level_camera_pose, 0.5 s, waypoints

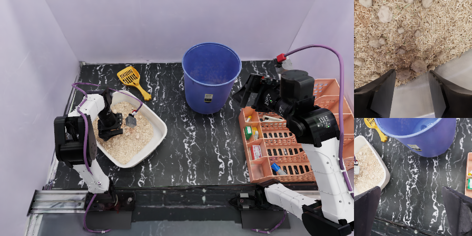R 220 598 432, -31 48 82, 92 38 13, 86. L -321 921 463, 5 100 -8, 18 -9 -98, 44. Camera 972, -1 86 51, 100 1 0
R555649358469548582592538513086 L420730366505600492518491402044

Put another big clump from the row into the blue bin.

L419735363506599487518486403030
